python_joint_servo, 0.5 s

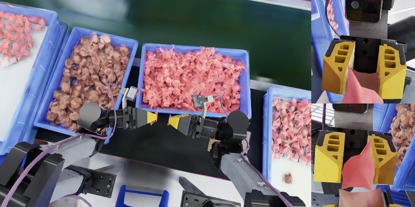R joints 8 92 26 53 -80 61, 258 -32 174, 3 100 -4, 28 -4 -96, 25. L joints -10 89 16 73 65 -80, 255 32 175, 26 -97 -1, -16 -5 99, 24. Camera 150 1 772, 24 5 -97, 21 -98 0
right.servo_j([0.133, 1.603, 0.451, 0.932, -1.400, 1.064])
right.gripper.move(0.025)
left.servo_j([-0.176, 1.557, 0.272, 1.268, 1.135, -1.389])
left.gripper.move(0.024)

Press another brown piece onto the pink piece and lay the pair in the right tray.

right.servo_j([0.138, 1.648, 0.446, 1.165, -1.442, 1.286])
right.gripper.move(0.021)
left.servo_j([-0.185, 1.659, 0.287, 1.491, 1.191, -1.434])
left.gripper.move(0.021)
